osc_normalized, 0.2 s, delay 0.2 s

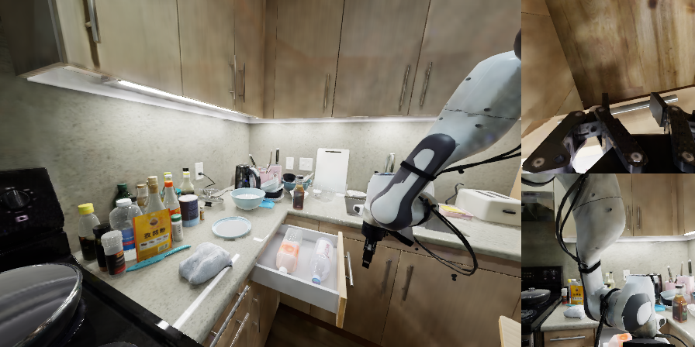R 435 -234 -12, 5 -4 -100, -21 98 -5, 50. Camera 268 438 434, 76 -62 -21, -63 -77 3

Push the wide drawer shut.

[0.008, -0.017, -0.096, 0.004, 0.015, 0.060, -0.15]
